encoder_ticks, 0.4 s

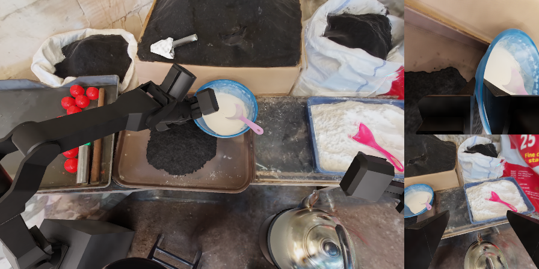R joints 1 71 74 -45 -1 0, 354 -299 270, 74 4 -67, 4 -100 -1, 86. L joints -26 119 83 -19 2 -55, 466 78 49, 51 -28 -81, 34 -80 49, 6. Camera 176 -31 628, 36 11 -92, 29 -96 0
2061,2852,2887,1539,2037,2043,86,1754,3404,2996,1835,2066,1421,6

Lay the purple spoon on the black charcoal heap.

2161,2990,3012,1427,2059,1914,67,1756,3384,2981,1826,2070,1423,32
